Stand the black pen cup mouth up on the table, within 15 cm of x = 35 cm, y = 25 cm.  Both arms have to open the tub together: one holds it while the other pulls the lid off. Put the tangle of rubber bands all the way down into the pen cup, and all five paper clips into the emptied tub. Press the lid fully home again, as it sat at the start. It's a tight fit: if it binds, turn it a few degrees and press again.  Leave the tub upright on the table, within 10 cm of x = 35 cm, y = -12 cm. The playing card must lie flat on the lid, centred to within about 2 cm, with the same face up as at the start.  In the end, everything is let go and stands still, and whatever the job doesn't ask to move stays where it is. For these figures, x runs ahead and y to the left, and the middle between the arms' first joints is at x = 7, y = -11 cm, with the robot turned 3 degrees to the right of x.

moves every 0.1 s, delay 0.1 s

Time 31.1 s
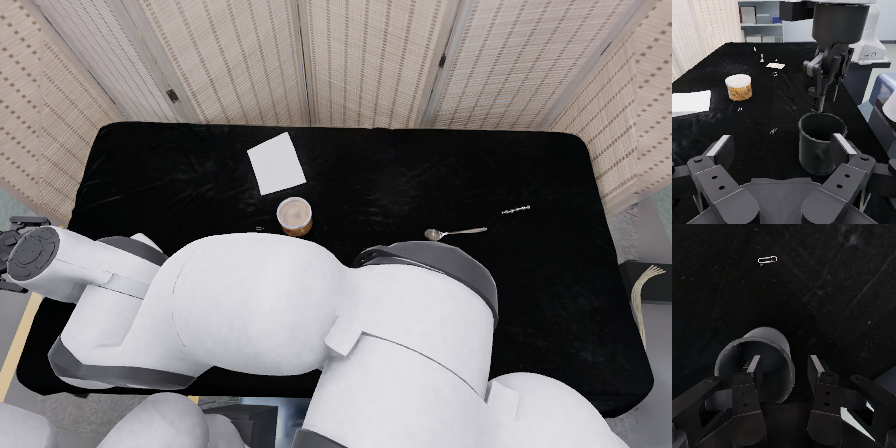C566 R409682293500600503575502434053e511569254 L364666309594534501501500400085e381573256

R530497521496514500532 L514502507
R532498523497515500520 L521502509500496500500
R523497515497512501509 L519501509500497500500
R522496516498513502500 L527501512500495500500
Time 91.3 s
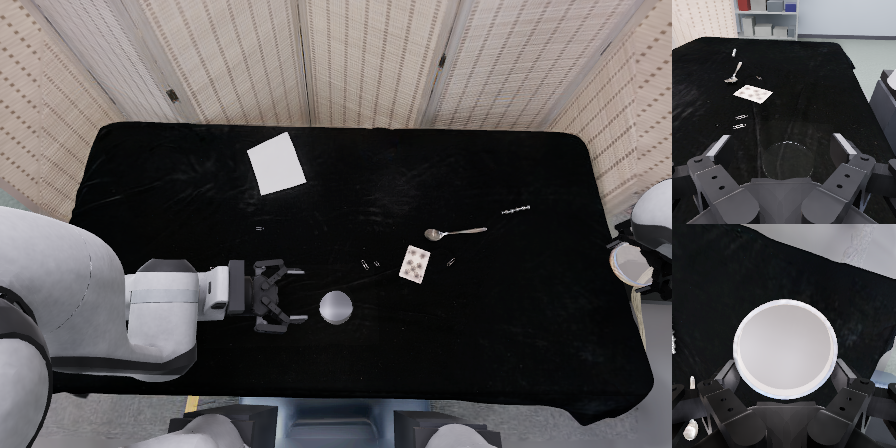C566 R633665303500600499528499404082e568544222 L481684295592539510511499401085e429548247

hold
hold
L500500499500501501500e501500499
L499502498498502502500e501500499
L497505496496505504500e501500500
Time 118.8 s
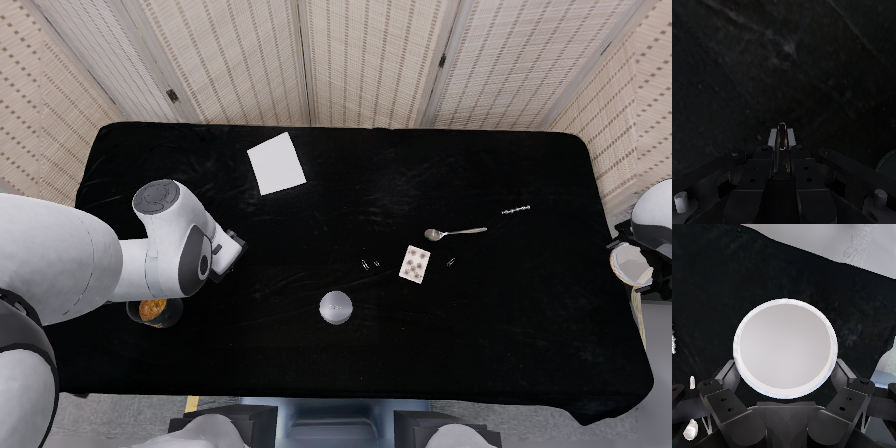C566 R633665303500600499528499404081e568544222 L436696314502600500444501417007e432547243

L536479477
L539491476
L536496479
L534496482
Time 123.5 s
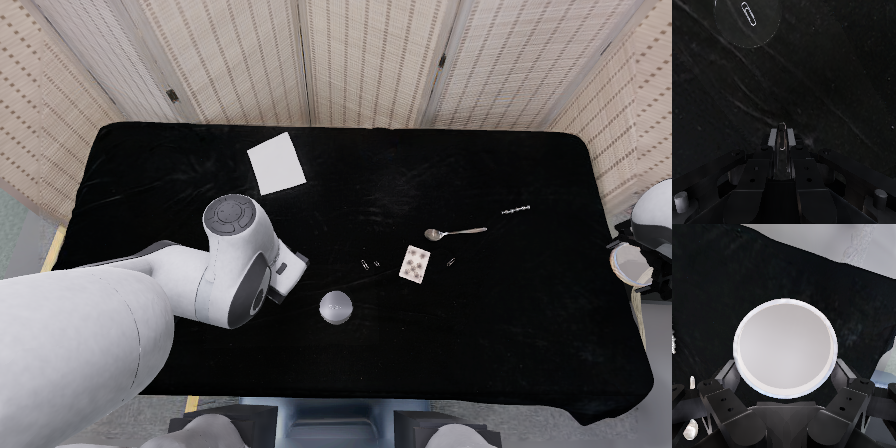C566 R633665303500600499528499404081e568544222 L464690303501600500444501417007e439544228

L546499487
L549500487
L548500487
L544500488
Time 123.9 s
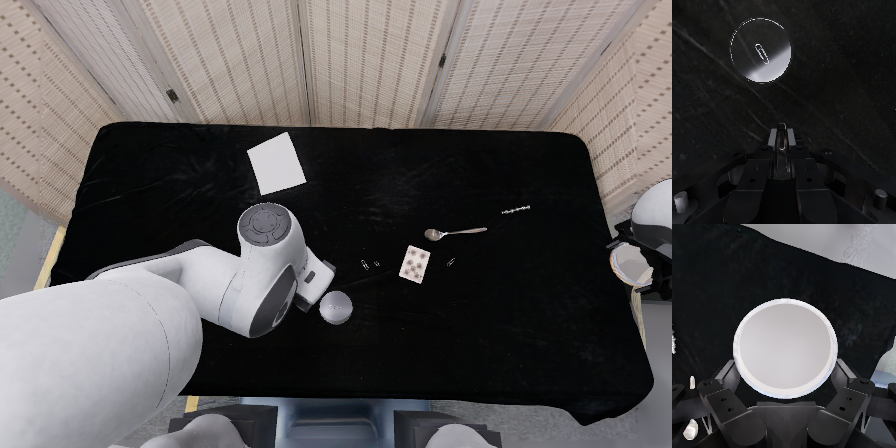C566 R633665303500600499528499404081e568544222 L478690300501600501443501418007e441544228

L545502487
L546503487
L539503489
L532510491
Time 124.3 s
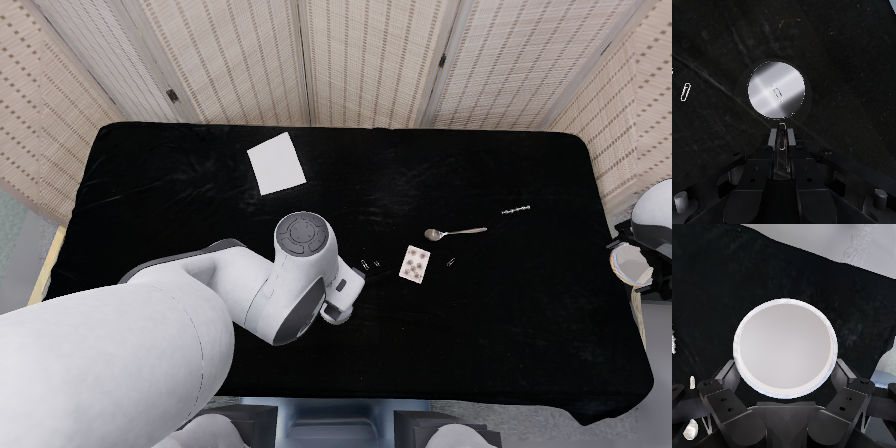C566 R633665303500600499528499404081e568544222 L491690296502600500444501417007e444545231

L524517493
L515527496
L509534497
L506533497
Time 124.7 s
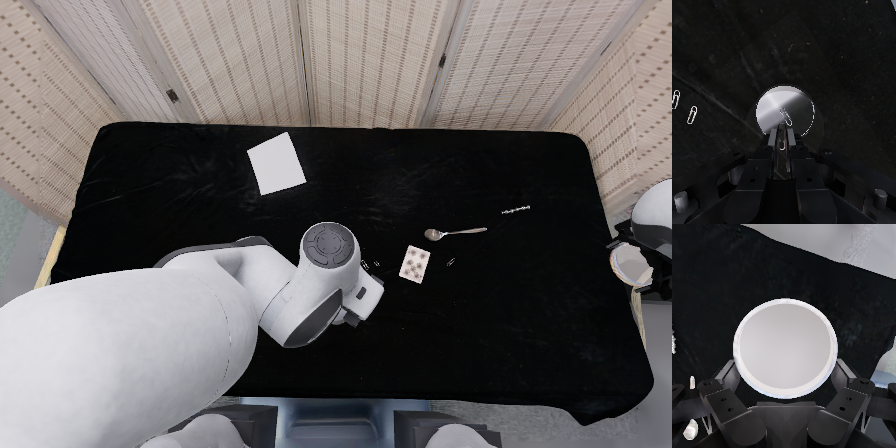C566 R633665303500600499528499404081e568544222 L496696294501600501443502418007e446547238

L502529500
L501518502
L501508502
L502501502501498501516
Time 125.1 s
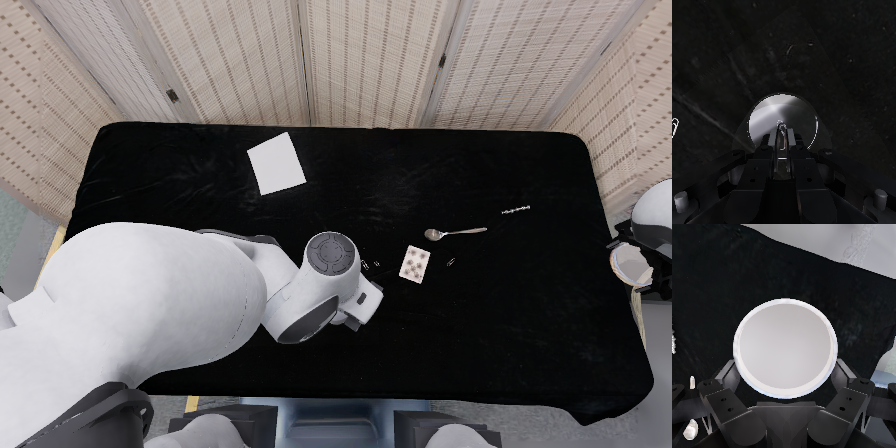C566 R633665303500600499528499404081e568544222 L496703294502600499444500417007e447549248

L503497501502499501516
L502496501502499501516
L501496500501499501505
L500488500
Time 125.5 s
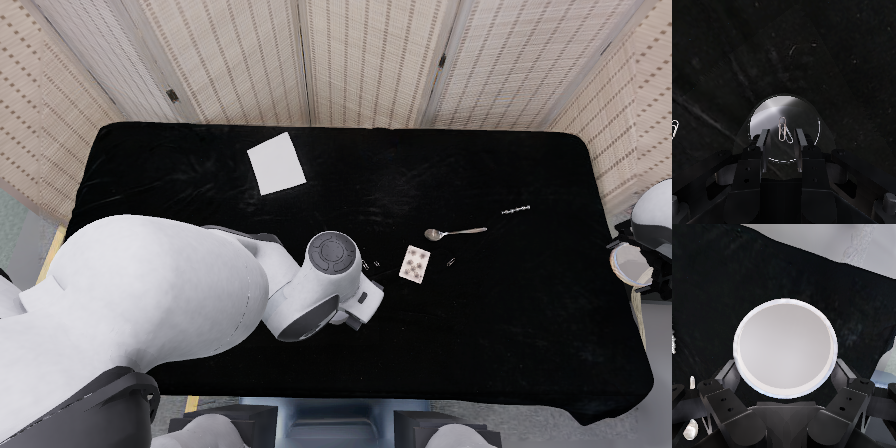C566 R633665303500600499528499404081e568544222 L497703294502600499444500417023e447550248

L499480500
L500465500501498501500
L500452500501498501500
L506453504501493502500
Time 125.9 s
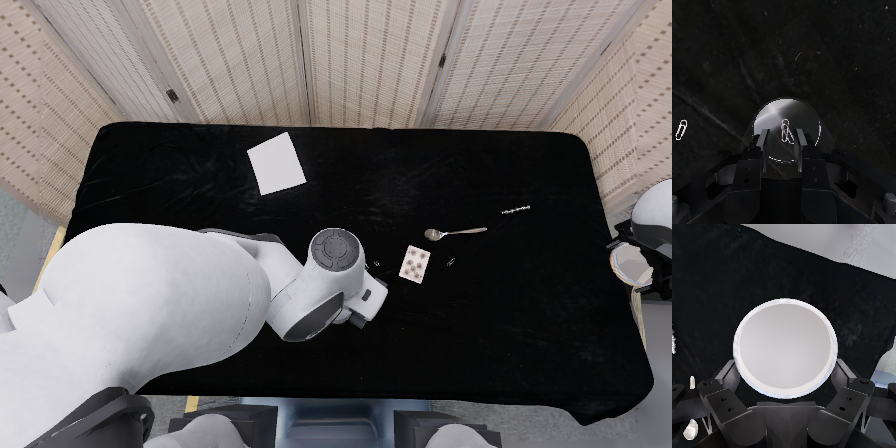C566 R633665303500600499528499404081e568544222 L499699295503600499447500415023e447548244

L511460507502488502500
L521475509501482502500
L529489509499477501500
L535499510498474501500
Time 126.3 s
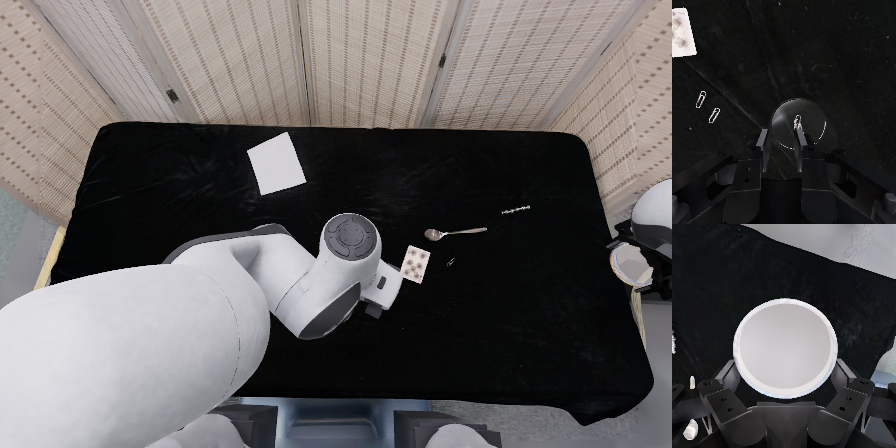C566 R633665303500600499528499404081e568544222 L505688298501600503460503408023e446546236

L539504512497473500500
L542508512496473500500
L544509512496474500500
L544509513496474500500
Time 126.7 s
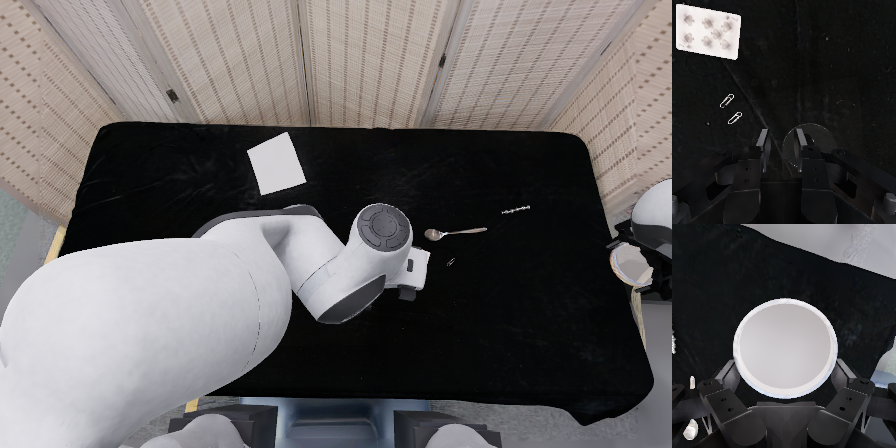C566 R633665303500600499528499404081e568544222 L516687301501600503488503401023e449548243

L543508514496473500500
L542507515496473501500
L541506516497473501500
L542506516498474501500
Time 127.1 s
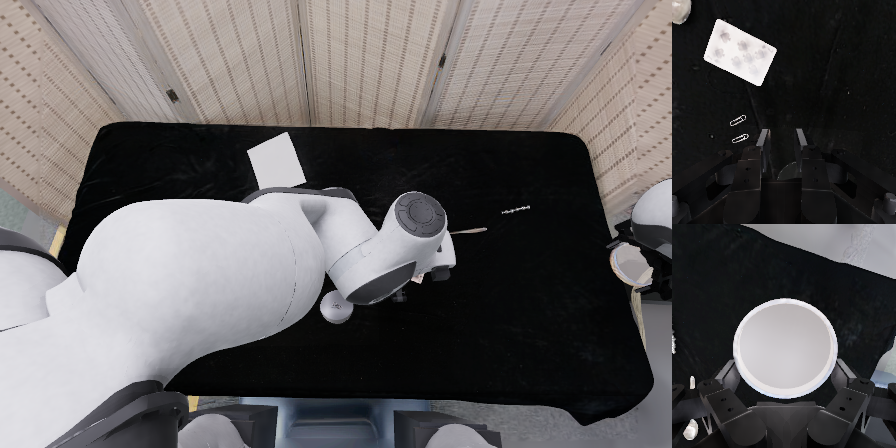C566 R633665303500600499528499404081e568544222 L528689305501600502516501401023e453553252

L543506516498474501500
L544510516498476501500
L546513517498478501500
L535513513498484501500
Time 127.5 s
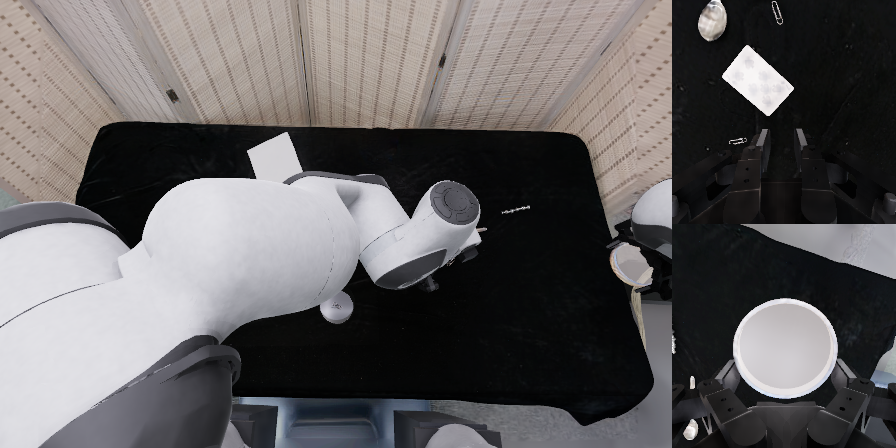C566 R633665303500600499528499404081e568544222 L540690310501600501541501409023e459558258

L535517513498487501500
L536520514498488501500
L534519514499489501500
L536519514499490501500
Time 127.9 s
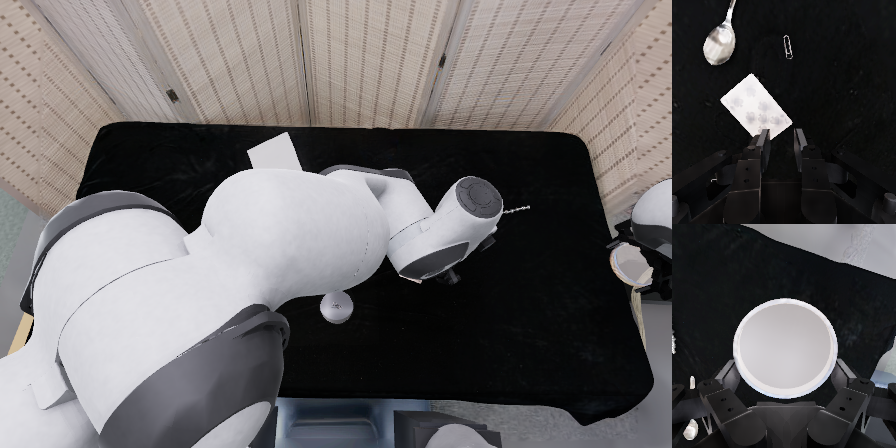C566 R633665303500600499528499404081e568544222 L550695313501600501553500415023e466565264

L534517513499491501500
L531515512499492501500
L527512510499493501500
L522509509499495501500
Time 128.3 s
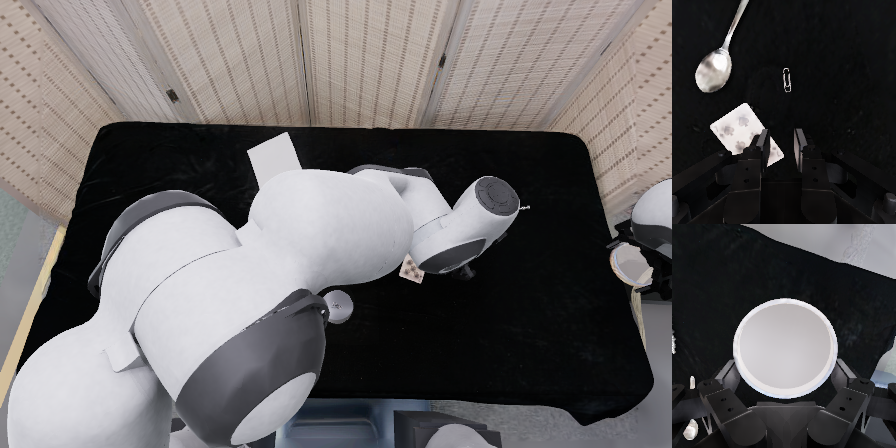C566 R633665303500600499528499404081e568544222 L558700316500600500561500420023e472572267

L519506508499496501500
L515504506499496501500
L514503505500497501500
L513502504500497501500
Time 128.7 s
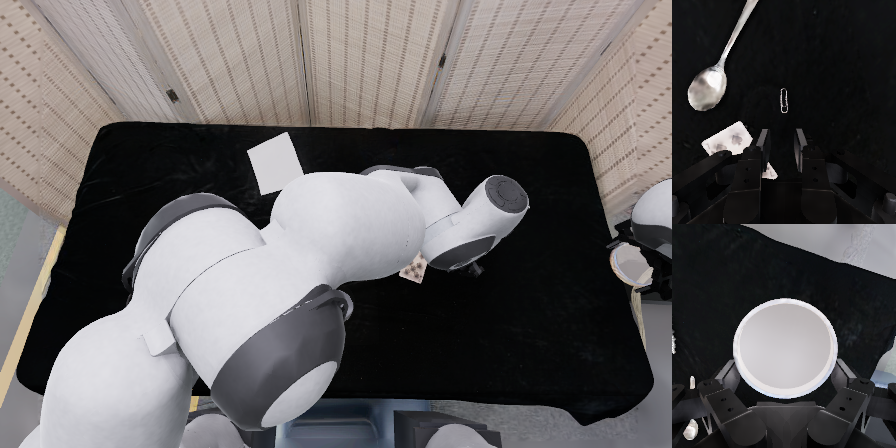C566 R633665303500600499528499404081e568544222 L562703318500600500564500423023e475576269

L512502504
L512502504500497501500
L510501503
L508500502
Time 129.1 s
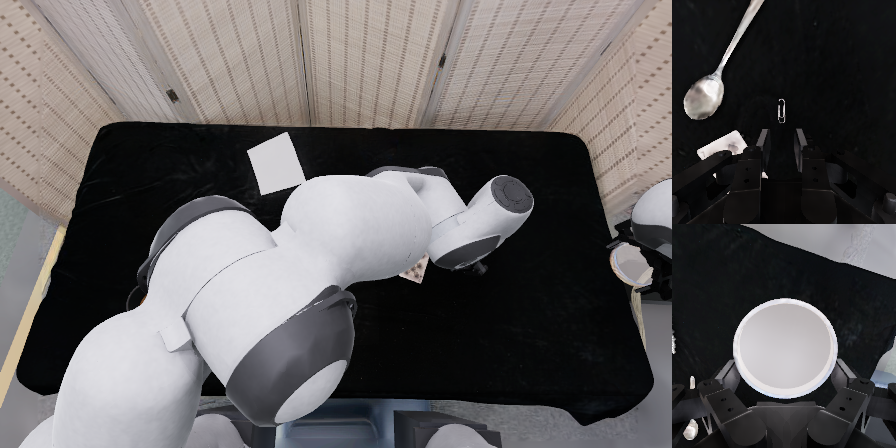C566 R633665303500600499528499404081e568544222 L564704319500600500566500425023e477578270

L506498501
L504497501
L503497501
L502498500
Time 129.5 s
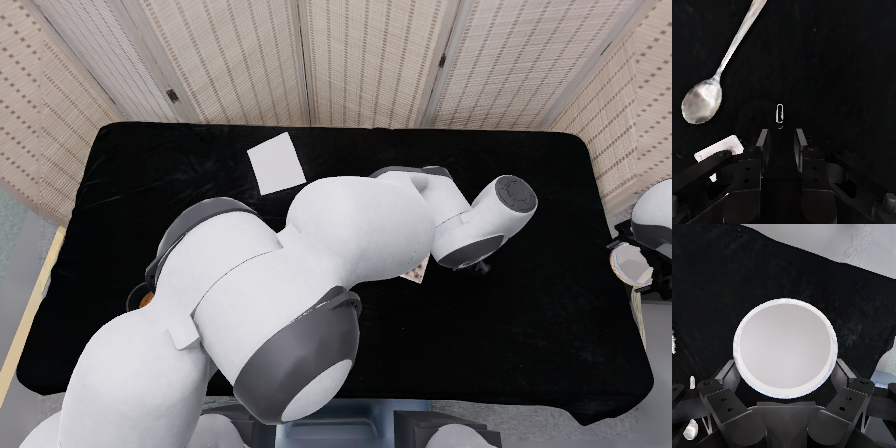C566 R633665303500600499528499404081e568544222 L565704319499600500566501425023e478579270

hold
hold
hold
hold
hold
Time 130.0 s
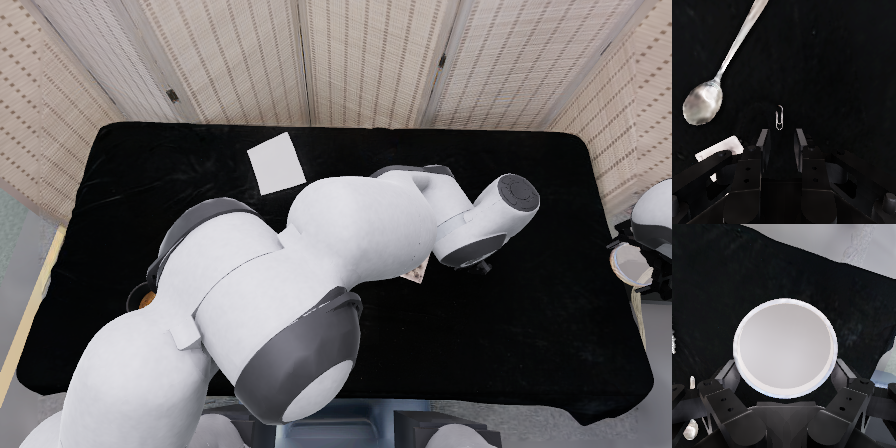C566 R633665303500600499528499404081e568544222 L566704319499600500566501425023e478579270

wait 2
L501500501
L501502502
L502504503
L503507504
L504507504499501499500
L504508505
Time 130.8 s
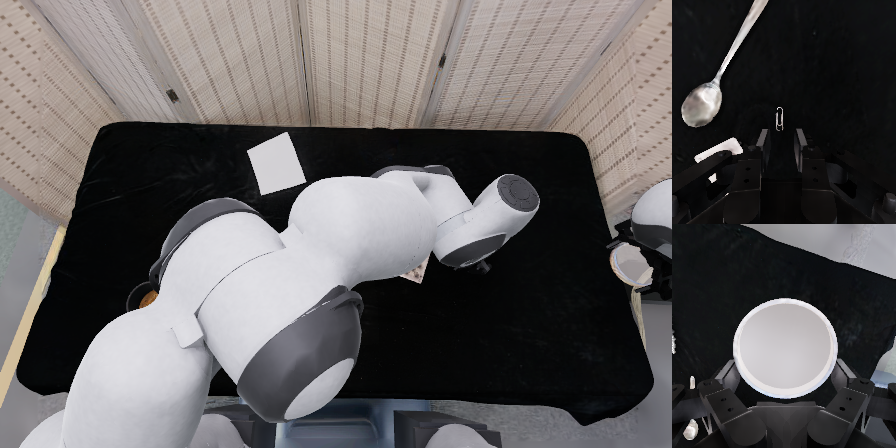C566 R633665303500600499528499404081e568544222 L566705320499600500566501425023e479580270

L504509506
L504507506
L504508506
L504508507
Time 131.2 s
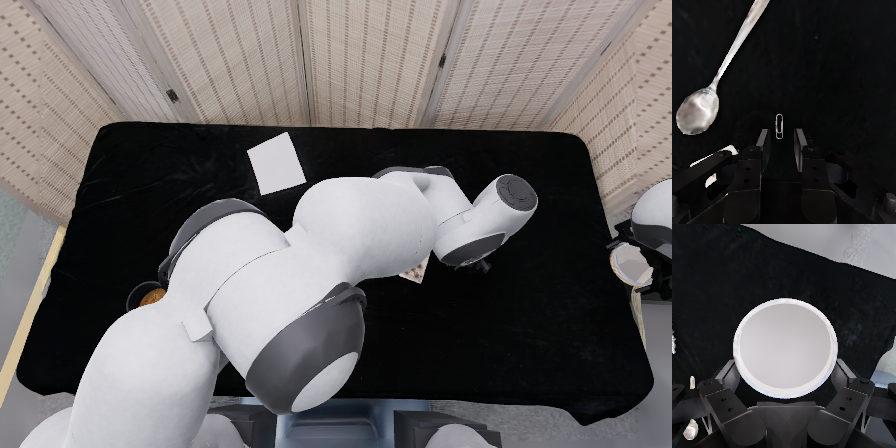C566 R633665303500600499528499404081e568544222 L567707321499600499567500426023e479583271

L503506506
L502506505
L501506504
L500506503
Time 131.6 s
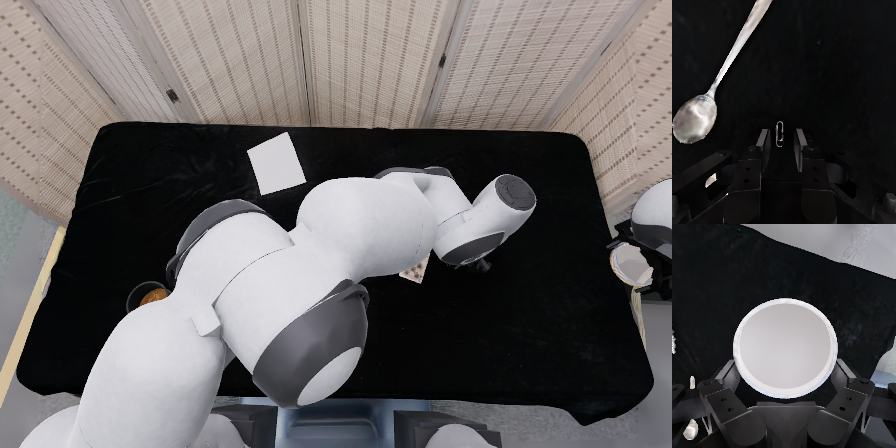C566 R633665303500600499528499404081e568544222 L568709321499600499567500426023e480584272

L500506503
L500506503
L501506503
L501506504
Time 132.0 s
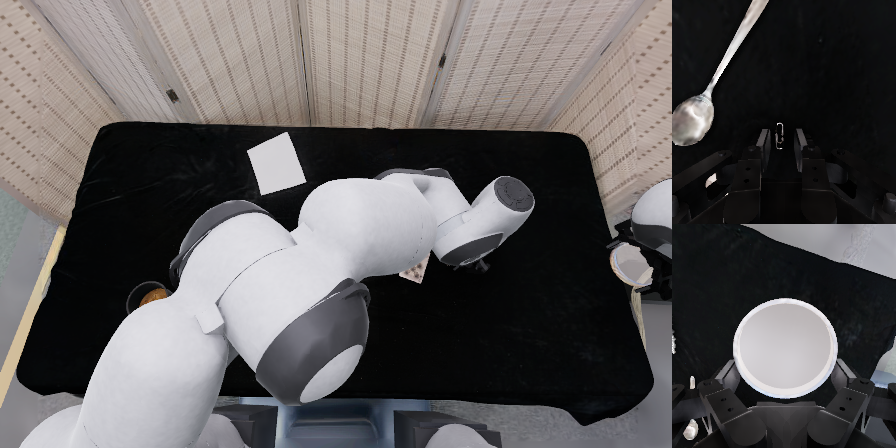C566 R633665303500600499528499404081e568544222 L567711321499600499567500426023e480585273

L501506504
L501508504
L501510504
L501511504
L500500500500500500500
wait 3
L500501500500500500490
L500502500500500500490
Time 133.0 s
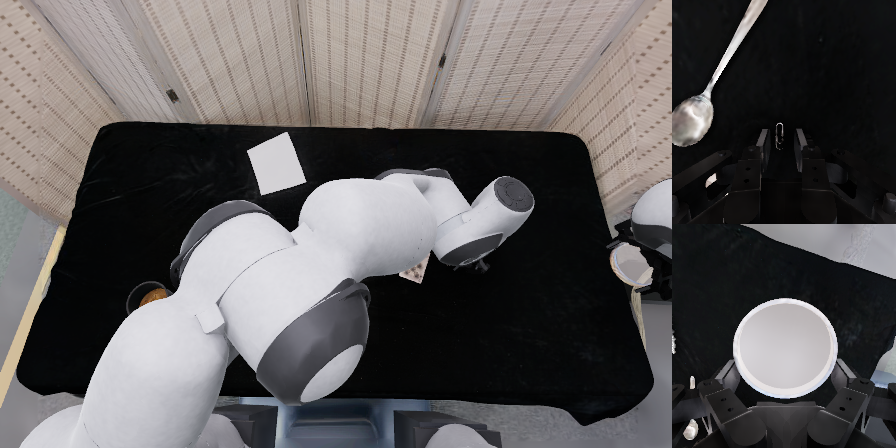C566 R633665303500600499528499404081e568544222 L567711321499600499567500426022e480585273

L500502500500500500478
L500503499500500500487
L500503499500500500489
L499503500499500500493
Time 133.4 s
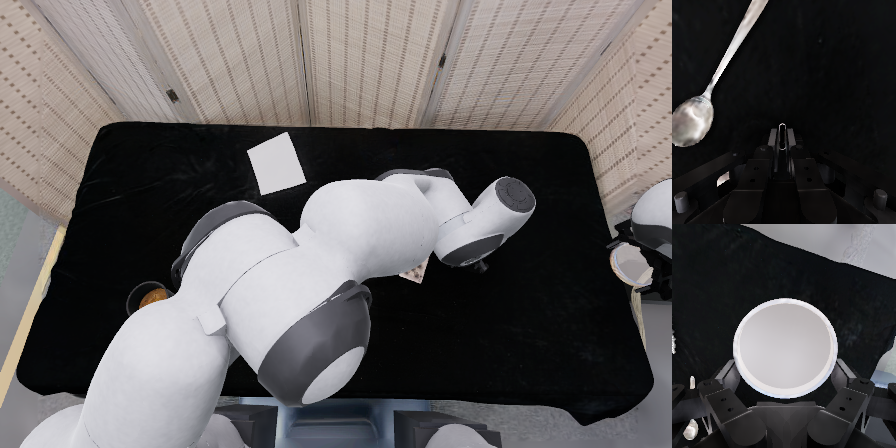C566 R633665303500600499528499404081e568544222 L568711321499600499567500425007e481585272

L499497500499500500493
L499491500499500500493
L482474493
L466457486
L449442479
L452449479
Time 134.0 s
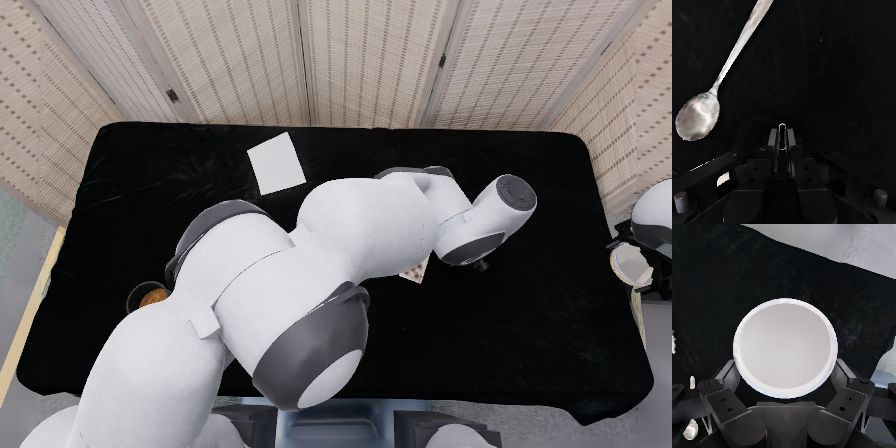C566 R633665303500600499528499404081e568544222 L565705321498600500567501426007e478580270

L444444474
L443461471
L441475468
L440487468
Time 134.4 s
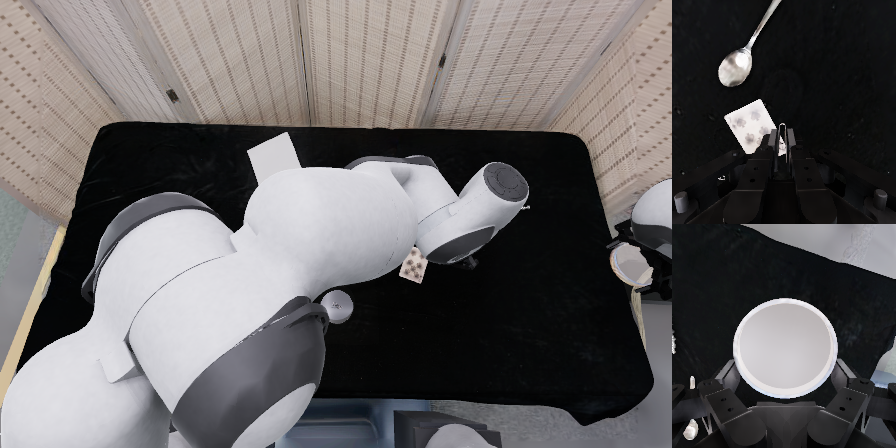C566 R633665303500600499528499404081e568544222 L552692317497600500568502426007e469567264

L450494473
L455496475
L462495478499501497493
L467494480499501497493
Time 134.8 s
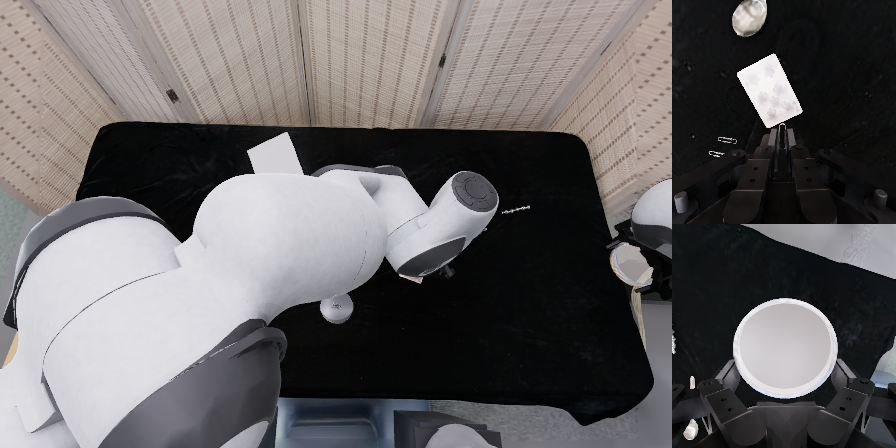C566 R633665303500600499528499404081e568544222 L540692312497600499568501426007e463560259

L470493482
L473493485
L477493486
L479494488
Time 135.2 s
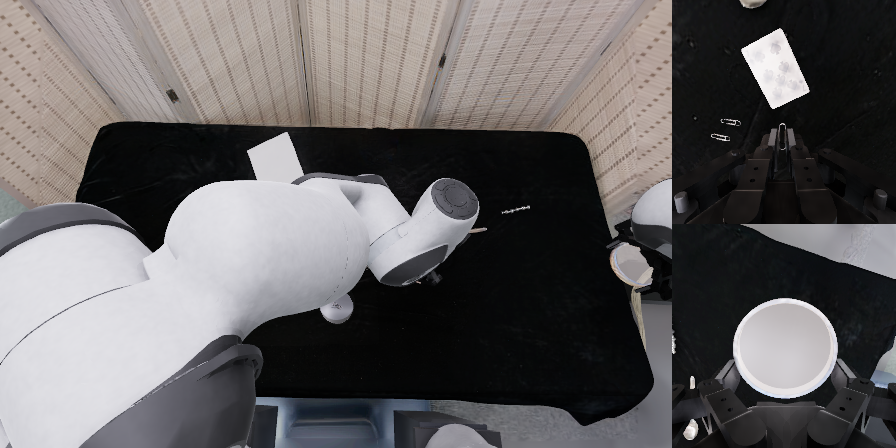C566 R633665303500600499528499404081e568544222 L534692309497600499568501427007e460557257

L481494488
L481494488
L482494488
L483494489
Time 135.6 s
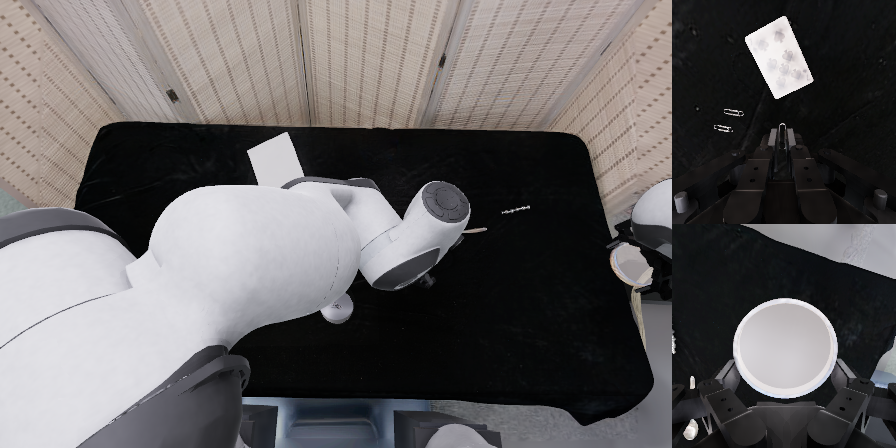C566 R633665303500600499528499404081e568544222 L531692308497600499568501427007e459556255

L486495491
L488495492
L490495493
L491495493
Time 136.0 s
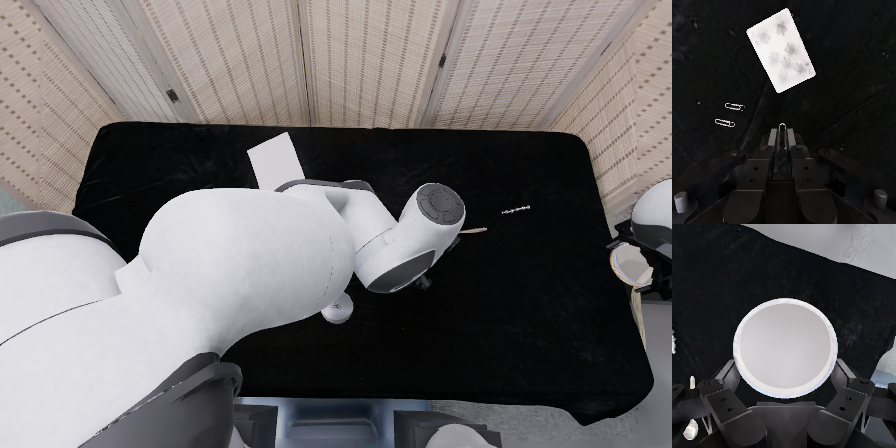C566 R633665303500600499528499404081e568544222 L530692307497600499568501427007e458555254

L491495493
L491495493
L491496494
L493496496
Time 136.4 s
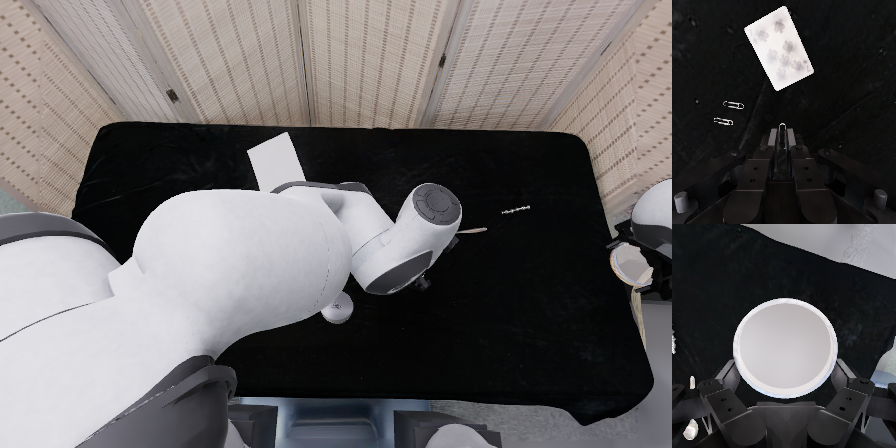C566 R633665303500600499528499404081e568544222 L529691306499600498567499426007e457555253

L496498497
hold
L502501500
L503502501
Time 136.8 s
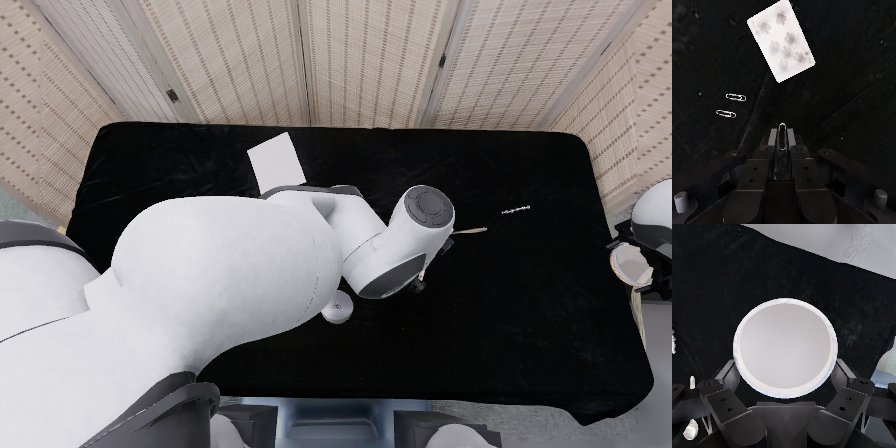C566 R633665303500600499528499404081e568544222 L527690305499600499567500426007e455553251

L503502501
L503502502
L503502502
L503502502
L503502502
L503502502
L503502502
L503502501
L502502501
L501502500
hold
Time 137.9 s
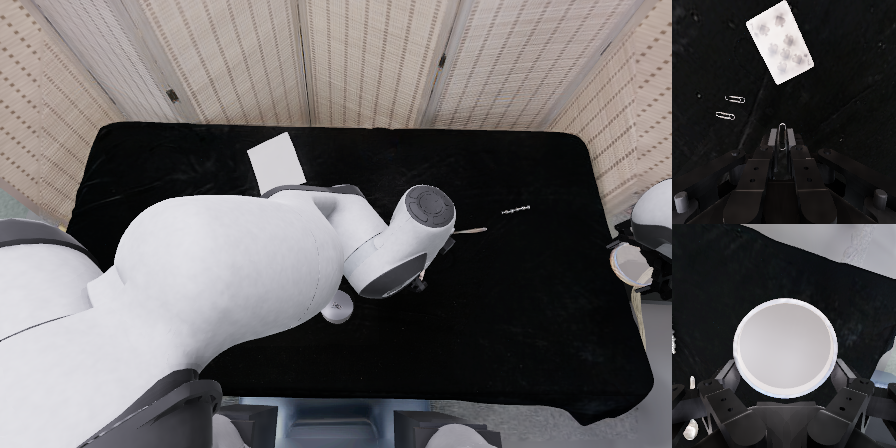C566 R633665303500600499528499404081e568544222 L528691306499600498567499426007e456554252

hold
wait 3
L493498498501503500493
L486498495501507500493
L472497490501513500493
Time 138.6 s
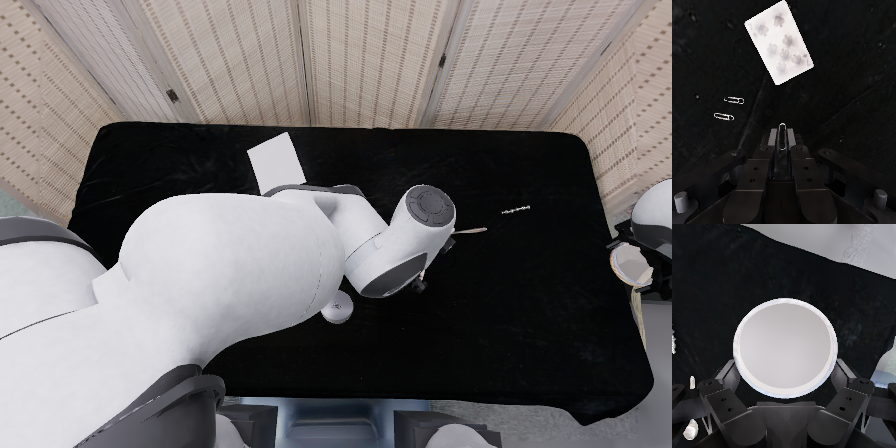C566 R633665303500600499528499404081e568544222 L528691305499600498565499424007e455554252

L458496485501518500493
L459494486501515500493
L453491484502516500493
L450489482502518500493
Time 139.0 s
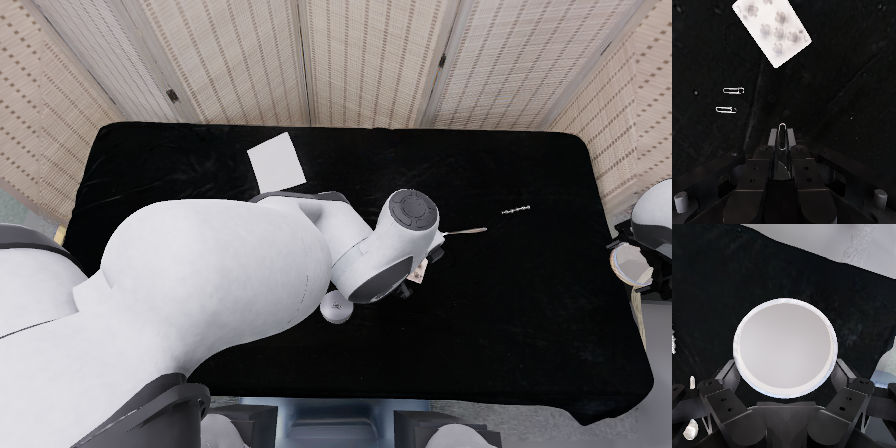C566 R633665303500600499528499404081e568544222 L520692303499600497552498415007e453552249

L459490483503515500493
L454490481503517500493
L452491480503518500493
L459492483503515500493
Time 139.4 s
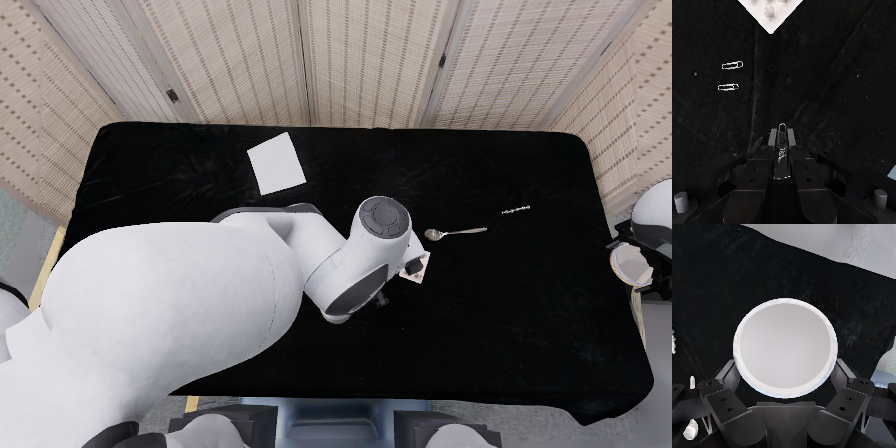C566 R633665303500600499528499404081e568544222 L510691299499600497536497407007e449549243

L460497485503516500493
L462501486503518500493
L470511488502520500493
L477519491502520500493
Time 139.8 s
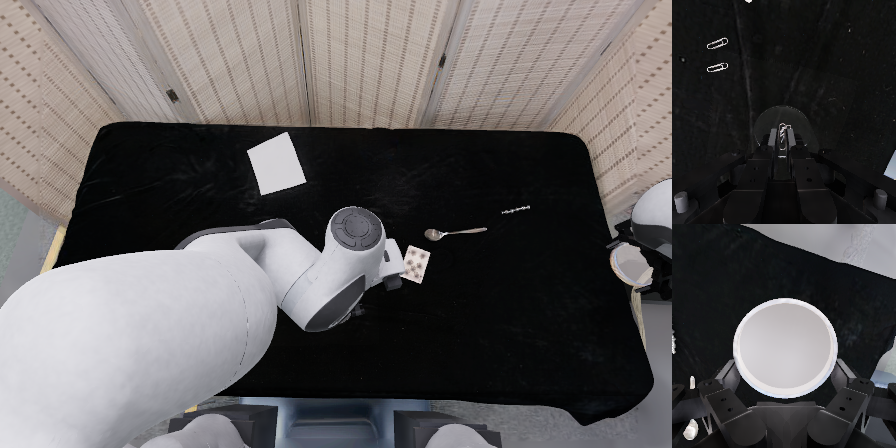C566 R633665303500600499528499404081e568544222 L501692296499600498519498402007e447547238

L484525494502519500493
L489530497502519500493
L492530499501517500493
L493528500500514500493
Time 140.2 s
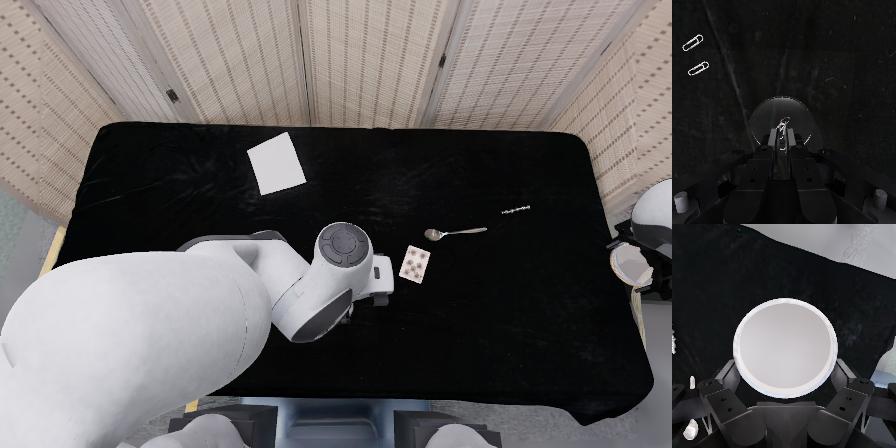C566 R633665303500600499528499404081e568544222 L499697294500600500501500400007e447548241

L493520500500509500493
L493512502500505500493
L495505503501503500516
L495502504501503501516
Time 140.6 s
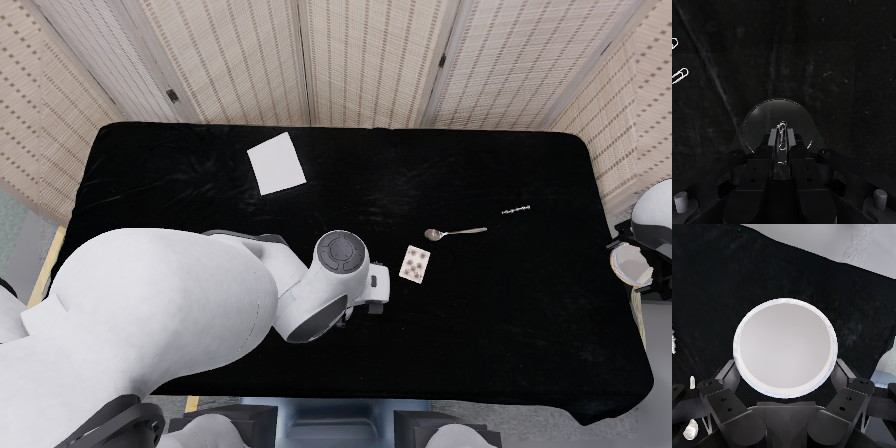C566 R633665303500600499528499404081e568544222 L498702293500600498495498400007e449549246

L495501504501502501516
L495501504501502501505
L495493503501503500500
L496485501501505500500
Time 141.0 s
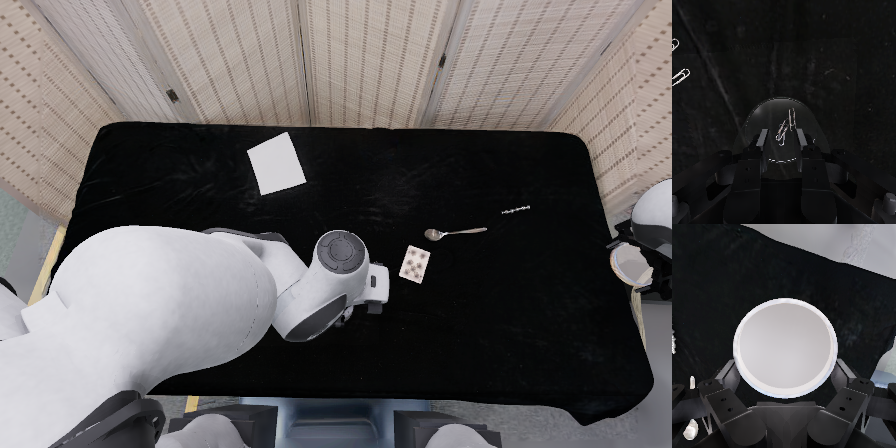C566 R633665303500600499528499404081e568544222 L498702294499600499493499400023e448549246

L499469501500510500500
L501454500500513500500
L506452505501517501500
L509456510502520501500
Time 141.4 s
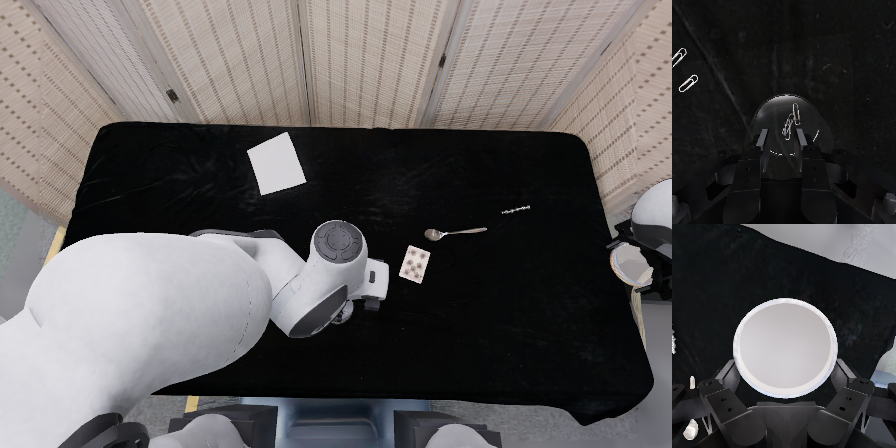C566 R633665303500600499528499404081e568544222 L498695297500600499481499402023e447548242

L515471516502522501500
L521485521500524500500
L525497525498525500500
L528503528498526500500
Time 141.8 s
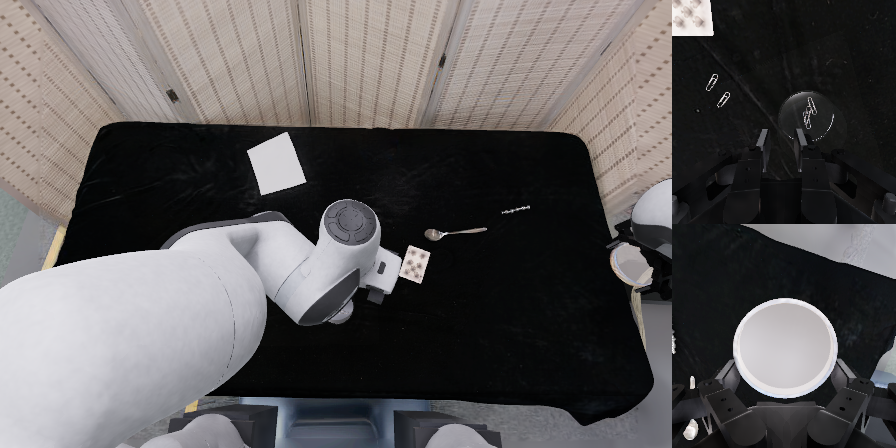C566 R633665303500600499528499404081e568544222 L503687303500600503458502409023e446547239

L530508530497526500500
L532510531497527501500
L532515531497526501500
L531518531497526501500
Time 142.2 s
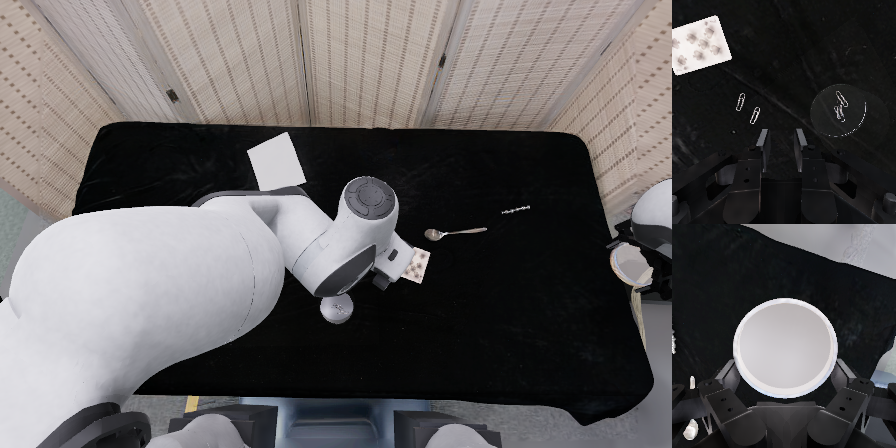C566 R633665303500600499528499404081e568544222 L510688313500600502435502424023e448550248

L527524525497523500500
L521527519498518500500
L516527514498514501500
L514523510499511500500
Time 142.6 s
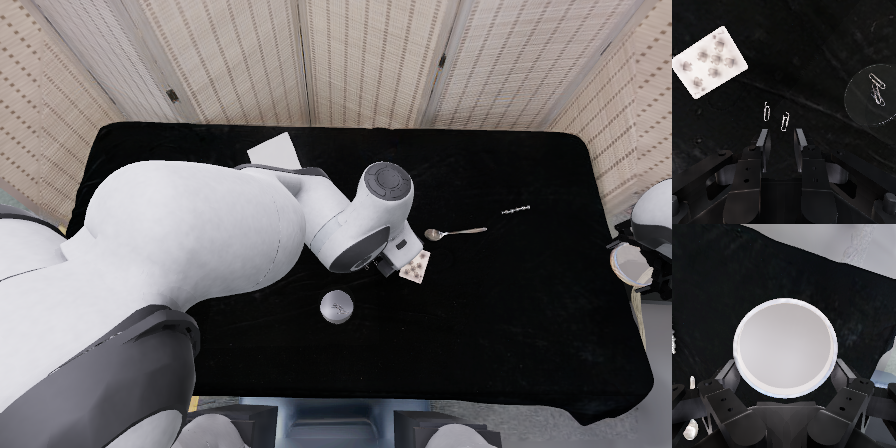C566 R633665303500600499528499404081e568544222 L516695320500600501421501438023e451556259

L513517507499509500500
L512513505500508500500
L511509503500506500500
L511508503501506500500
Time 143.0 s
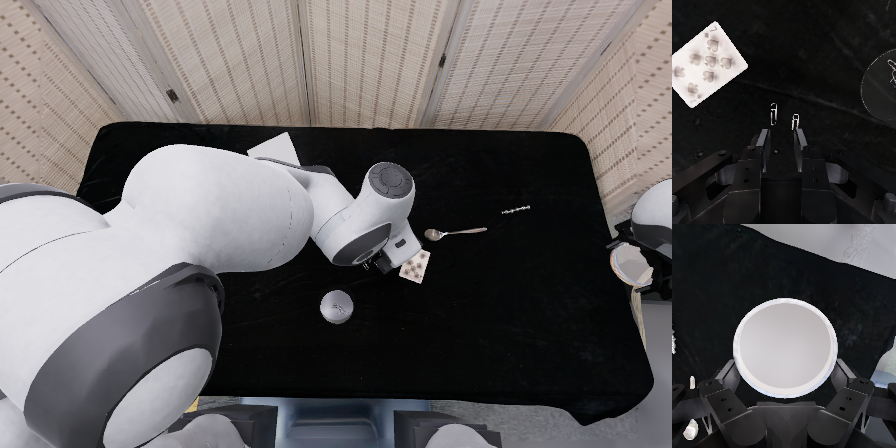C566 R633665303500600499528499404081e568544222 L517700322500600500417500444023e452560265

L511507502501505499500
L511508502501505499500
L511508501500505500500
L510506500500504500500
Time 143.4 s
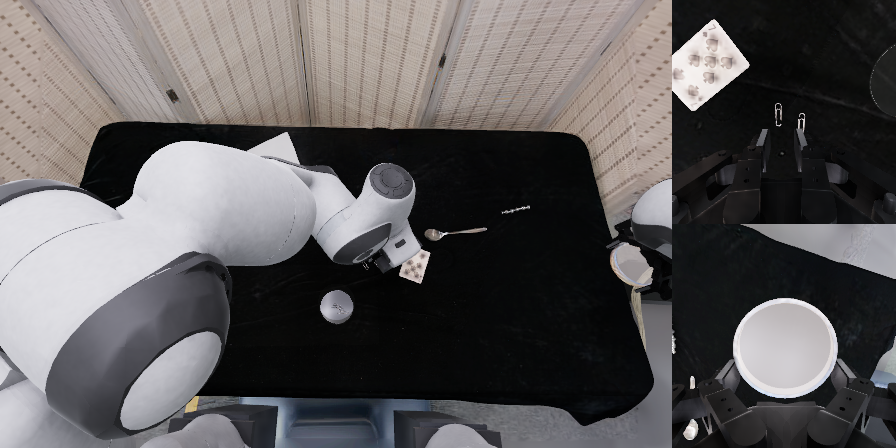C566 R633665303500600499528499404081e568544222 L518702324500600500415500448023e453562267

L509504500
L508501499
L507500498
L507499498
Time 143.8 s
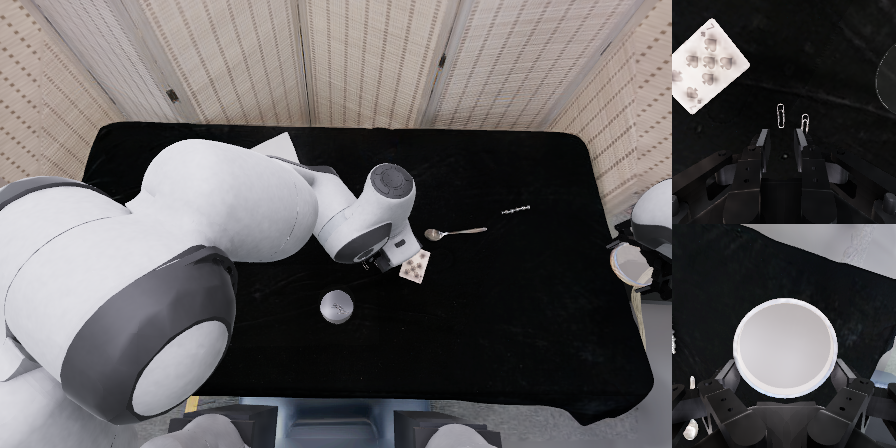C566 R633665303500600499528499404081e568544222 L519704324501600500414500449023e453563269

L507499498
L507499498
L505499498
L502500499
